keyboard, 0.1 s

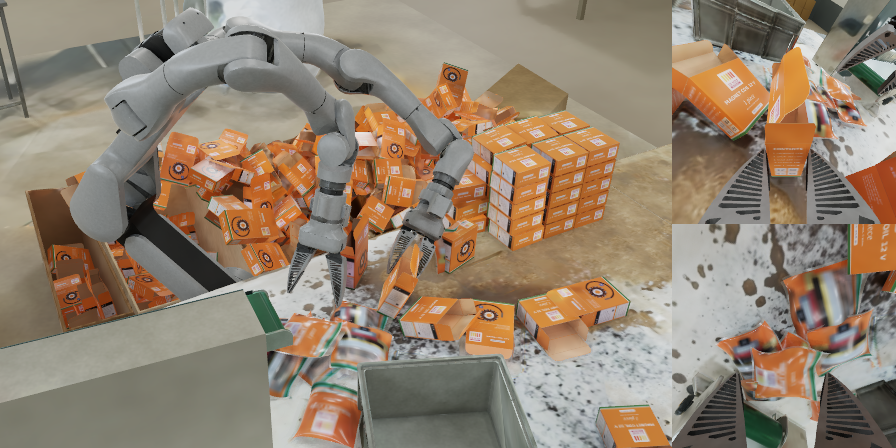R -48 1133 1379, -16 93 -32, 91 2 -41, 107. L 160 1198 1538, -43 61 -66, -89 -42 19, 51. Camera 1270, 0 56 83, 100 0 0

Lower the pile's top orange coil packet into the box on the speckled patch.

R> x1 L> f1 x3
